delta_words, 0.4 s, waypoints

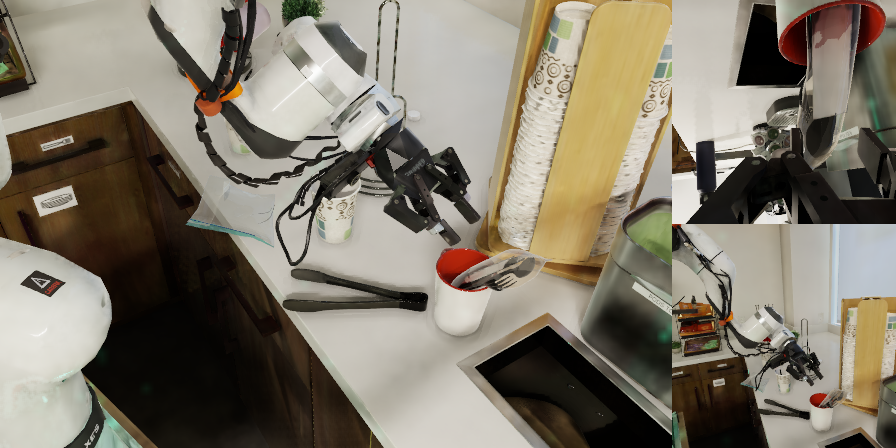R 168 569 641, 66 58 -48, 66 -13 74, 45. Camera 768, 0 66 75, 100 0 0

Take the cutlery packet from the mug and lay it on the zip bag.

R right 17 down 6 near 1 ccw 1 tipright 2 open 1
